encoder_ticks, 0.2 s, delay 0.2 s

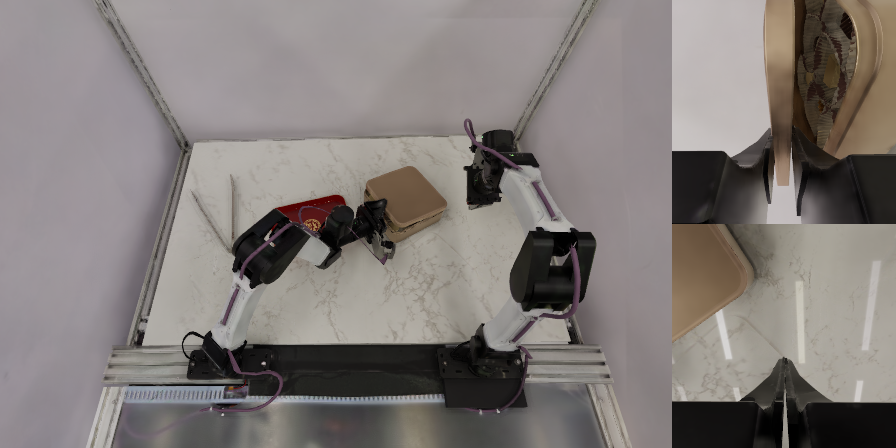R joints -3 98 82 -50 1 0, 379 -320 149, 42 -1 -91, -4 -100 0, 0. L joints -42 130 62 58 18 92, 416 -95 89, 49 -85 -18, -11 14 -98, 13. Camera -164 13 974, 51 3 -86, 0 -100 -3
2015,3165,2984,1483,2058,2051,0,1566,3531,2748,2707,2250,3099,13

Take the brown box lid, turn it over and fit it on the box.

2015,3165,2983,1483,2058,2051,0,1578,3530,2700,2743,2284,3146,0
